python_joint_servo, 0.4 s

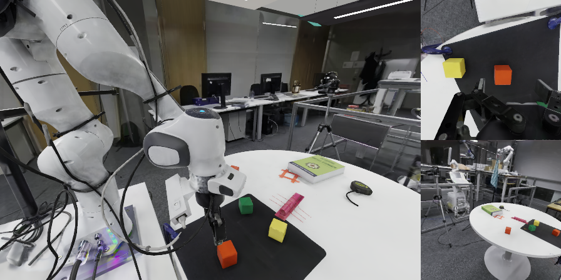R joints -18 -13 -29 -160 -7 150 -30, 278 -266 159, 5 1 -100, 19 98 2, 86. Camera 113 -578 575, 43 82 -37, 88 -48 -3
arm.servo_j([-0.306, -0.229, -0.508, -2.791, -0.114, 2.616, -0.520])
arm.gripper.move(0.086)

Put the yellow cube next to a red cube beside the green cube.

arm.servo_j([-0.373, 0.282, -0.545, -2.448, 0.334, 2.666, -1.017])
